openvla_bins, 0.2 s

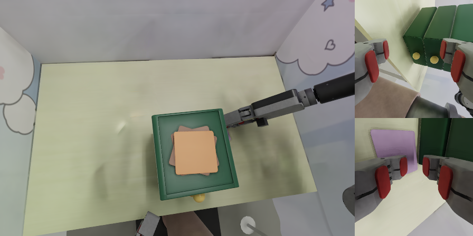R 144 28 620, -75 30 60, -64 -9 -76, 37. L -80 290 471, 36 -64 68, 30 -61 -73, 106. Camera 629, 12 -27 -95

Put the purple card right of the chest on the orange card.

128 128 128 128 128 128 91 128 128 128 128 128 128 254
